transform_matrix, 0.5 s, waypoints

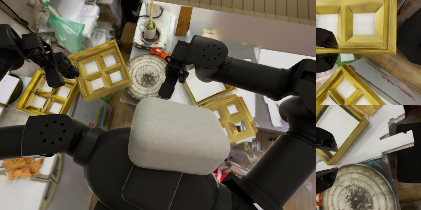R 372 53 248, 13 0 -99, 1 100 0, 36. L 198 524 212, 0 0 -100, -73 69 0, 8. Camera 91 21 911, 19 8 -98, 40 -92 0
right matrix: -0.991 0.010 0.133 0.372 0.010 1.000 -0.002 0.053 -0.133 -0.001 -0.991 0.248; gripper: 0.036
left matrix: -0.686 -0.728 0.001 0.198 -0.728 0.686 -0.001 0.524 0.000 -0.001 -1.000 0.212; gripper: 0.008

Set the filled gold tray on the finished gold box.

right matrix: -0.991 0.010 0.132 0.372 0.010 1.000 -0.002 0.053 -0.132 -0.001 -0.991 0.248
left matrix: -0.476 -0.879 -0.003 0.139 -0.879 0.476 0.000 0.572 0.002 0.002 -1.000 0.205; gripper: 0.000
